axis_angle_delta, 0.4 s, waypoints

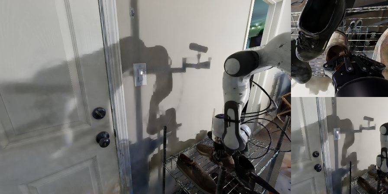R 392 -216 -172, -1 -13 -99, 13 98 -13, 9. Camera 141 554 476, 80 -55 -27, -57 -82 -4

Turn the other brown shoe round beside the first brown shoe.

position: 0.0 0.5 11.2; rotation: 0.77 0.60 0.22 0.9; gripper: 0.0
